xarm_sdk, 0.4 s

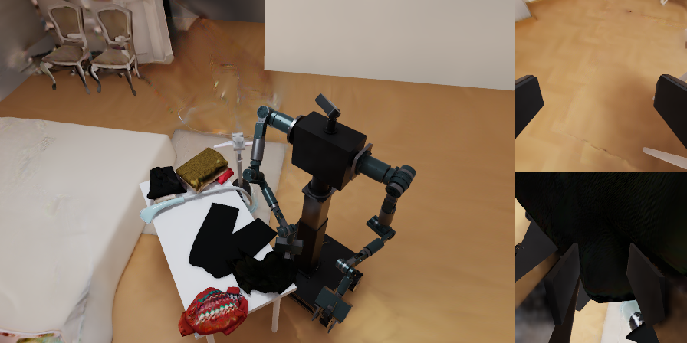R 369 29 72, 4 -6 -100, 57 -82 7, 34. L 603 415 185, 75 1 -66, 1 -100 0, 80. Base. Head -29 49. Camera 1291 617 1845, -53 -47 -71, -66 75 0
right.set_servo_cartesian([369.3, 28.8, 72.1, 175.7, 0.3, 34.7])
right.set_gripper_position(363)
left.set_servo_cartesian([602.7, 414.9, 185.3, -179.7, -49.0, 0.6])
left.set_gripper_position(850)
base.move(0.0, 0.0, 0.0)
head.move(-28.6, 48.6)

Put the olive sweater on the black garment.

right.set_servo_cartesian([365.8, 28.9, 85.5, 175.6, 0.7, 35.0])
right.set_gripper_position(357)
left.set_servo_cartesian([602.5, 414.9, 185.4, -179.8, -49.0, 0.7])
head.move(-28.4, 48.6)
